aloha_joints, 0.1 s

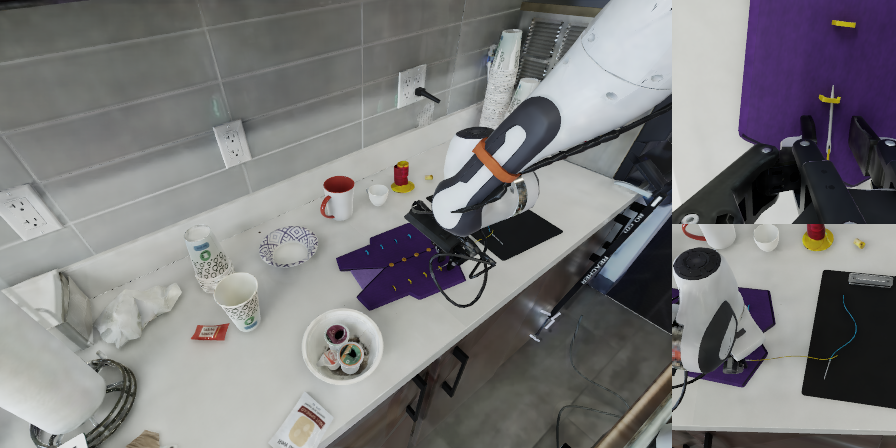R joints 19 24 -16 -134 14 157 82, 509 15 17, -1 0 -100, 100 -1 -1, 28. Camera 159 500 631, 67 -35 -65, -51 -86 -6
[0.338, 0.413, -0.277, -2.344, 0.238, 2.740, 1.438, 0.32]

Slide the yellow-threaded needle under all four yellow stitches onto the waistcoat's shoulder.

[0.375, 0.405, -0.284, -2.347, 0.236, 2.734, 1.485, 0.32]
